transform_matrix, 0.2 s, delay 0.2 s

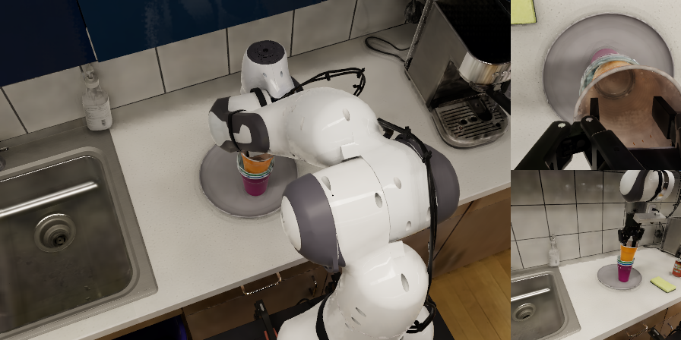R 510 -27 338, 7 1 -100, 0 100 1, 53. Camera -188 245 1427, 50 -19 -85, -35 -94 0
matrix: -0.997 -0.004 0.073 0.510 -0.003 1.000 0.005 -0.027 -0.073 0.005 -0.997 0.338; gripper: 0.053

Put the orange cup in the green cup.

matrix: -1.000 -0.004 0.002 0.524 -0.004 1.000 0.004 -0.028 -0.002 0.004 -1.000 0.290; gripper: 0.054
